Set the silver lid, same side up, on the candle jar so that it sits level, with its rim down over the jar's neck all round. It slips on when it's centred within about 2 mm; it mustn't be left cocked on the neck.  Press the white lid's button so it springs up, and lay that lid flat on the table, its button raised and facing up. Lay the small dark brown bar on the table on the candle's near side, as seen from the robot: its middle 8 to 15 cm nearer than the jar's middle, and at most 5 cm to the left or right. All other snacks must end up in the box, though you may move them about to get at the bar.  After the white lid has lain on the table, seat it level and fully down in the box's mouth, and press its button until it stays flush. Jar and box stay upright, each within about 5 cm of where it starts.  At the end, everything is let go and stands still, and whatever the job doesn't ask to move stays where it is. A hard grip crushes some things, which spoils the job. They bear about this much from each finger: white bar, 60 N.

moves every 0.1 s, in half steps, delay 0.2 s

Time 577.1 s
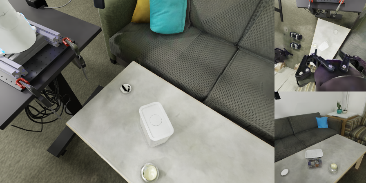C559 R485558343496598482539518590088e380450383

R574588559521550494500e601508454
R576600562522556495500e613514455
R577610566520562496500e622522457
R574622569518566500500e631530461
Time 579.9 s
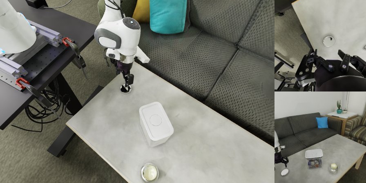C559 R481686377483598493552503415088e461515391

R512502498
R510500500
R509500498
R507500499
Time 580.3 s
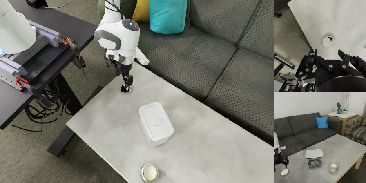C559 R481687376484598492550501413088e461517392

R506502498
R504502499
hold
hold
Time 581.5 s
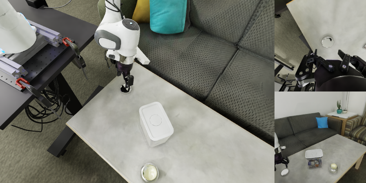C559 R482687376485598491550500413088e461518394

R513552494
R505554496
R502552499
R503546500
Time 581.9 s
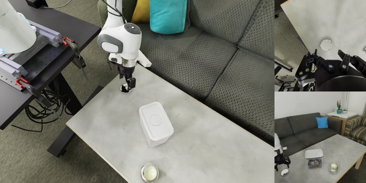C559 R484693375486599490551499414088e462523394

R503534500
R503528503
R503524503
R501522504
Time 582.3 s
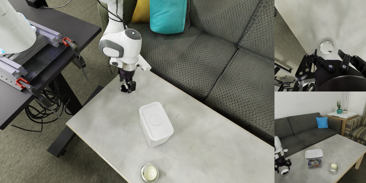C559 R485699375486599490551498414088e462529394

R500522503
R498522504503504503500
R498520504503504503500
R498514504503504503500
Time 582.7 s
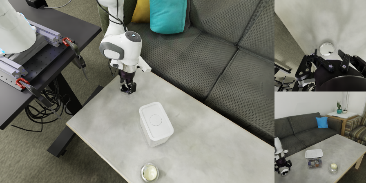C559 R485701375486599490551498414088e462532394

R498510504503504503500
R498506504503506503500
R498502504503506503500
R498502504503506503500
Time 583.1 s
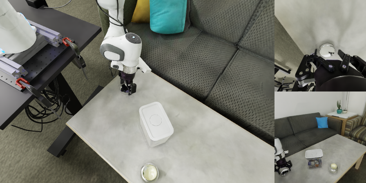C559 R485703375486599490551498414088e462534393

R495500504503506503500
R495500504503504503500
R495500507
R498500507
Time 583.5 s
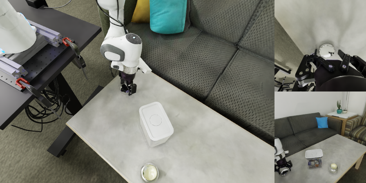C559 R485704374486599490551498414088e462534393

R499500506
hold
hold
hold
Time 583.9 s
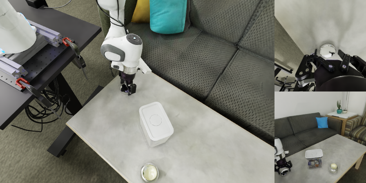C559 R485704375485598491549500413088e462534392

hold
R499498498498500501460
R499498498498500501460
R499498498500500500460
R502498499500498500460
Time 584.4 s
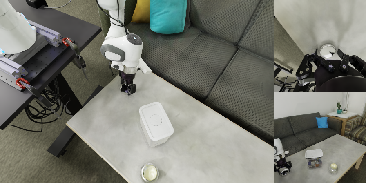C559 R485704375485598491549500413080e462534392

R500500500500498500460
R496500501500498500460
R497500500500500500460
R497500500500500500460
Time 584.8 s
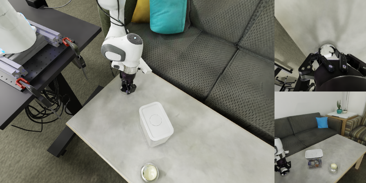C559 R485704375485598491549500413064e462534392

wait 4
R497474500500498500490
R497448500498496501490
R497408497496480501490
R501370494496464501490
R503340485493452501490
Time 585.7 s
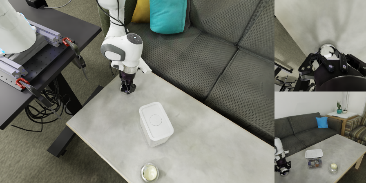C559 R485702375485598491550500413064e462532393

R501326479493446501490
R499324464490444500490
R498326453491444502490
R500340433493444501490
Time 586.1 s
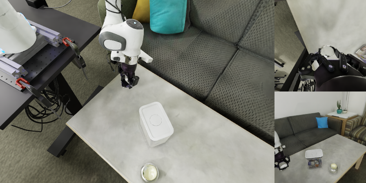C559 R487688374487598486565498424064e461519396

R503350421493444501490
R505378414494448499490
R509402413494452499490
R511424422496456498490
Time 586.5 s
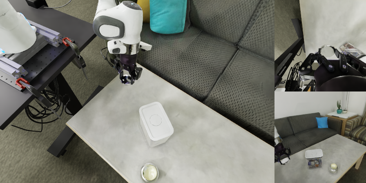C559 R489665363491597477585496448064e455501398

R515444421497458500490
R520456417499460498490
R523464414497460497490
R527470409497460497490
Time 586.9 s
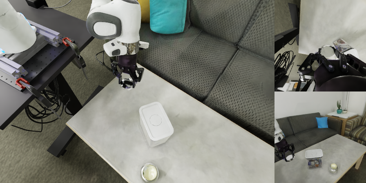C559 R490656350495596473594496467064e453494393

R527474409497460497490
R529480412497460497490
R532482409497460497490
R538486407495458497490
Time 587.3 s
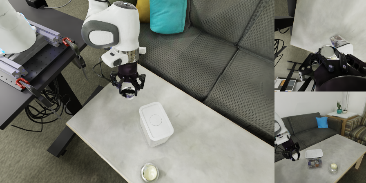C559 R492653336499596471599496485064e454493386

R541488405495458497490
R544492402495458497490
R545496399495458497490
R545496399493458495490
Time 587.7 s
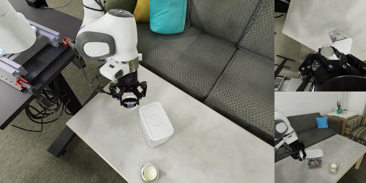C559 R494651325504595470600496501064e455494378

R543498398492458496490
R543498398492456496490
R544498402493458498490
R546498401493458498490
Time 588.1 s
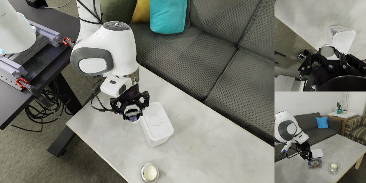C559 R497651309510595470598496522064e455496366

R547500400493458495490
R548500404493458495490
R547504403493456495490
R549508401495456497490
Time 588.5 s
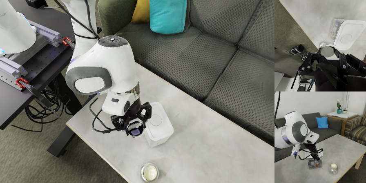C559 R500650295515594470592498540064e453499354

R550508403496458495490
R549514401493458495490
R545520399492460496490
R542524409493462498490
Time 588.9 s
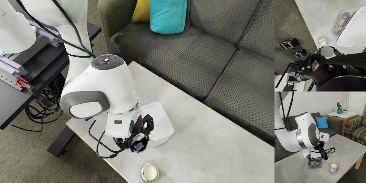C559 R503651282521594472582498557064e449502340

R540524432494472499490
R535530451496478498490
R531534465494482499490
R528538477494484499490
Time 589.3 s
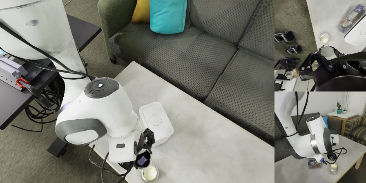C559 R506653270526593474572498569064e442508326

R526534481494486499490
R524530485496490498490
R520524486496492498490
R518520488496494498490
